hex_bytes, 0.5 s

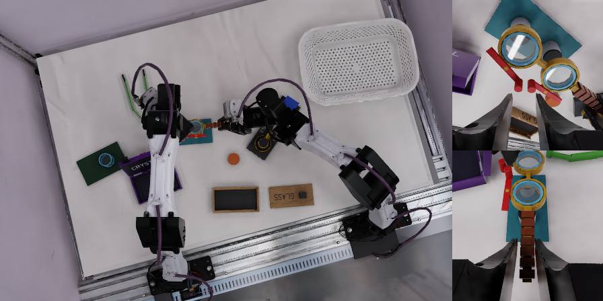R -14 1221 184, -95 31 -8, -7 2 100, 15. L -125 1198 151, -8 99 12, 73 -3 68, 25. Camera 1322, 0 100 9, 100 0 0

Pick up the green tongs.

6D57ED8387E689679EFFFA867D774C665A2F96F75D
